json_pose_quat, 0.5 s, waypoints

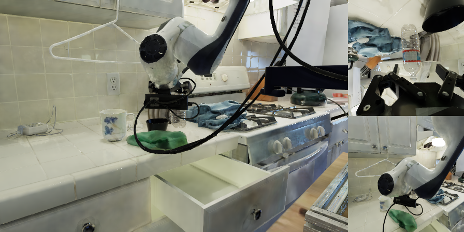R 615 65 147, 55 -72 -43, 79 61 0, 88. Camera -28 669 249, 71 -67 -20, -69 -73 0
{"arm": {"position": [0.615, 0.065, 0.147], "rotation": [0.480, 0.371, 0.759, -0.237], "gripper": 0.088}}

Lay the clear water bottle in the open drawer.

{"arm": {"position": [0.668, -0.012, 0.107], "rotation": [0.479, 0.370, 0.760, -0.237]}}
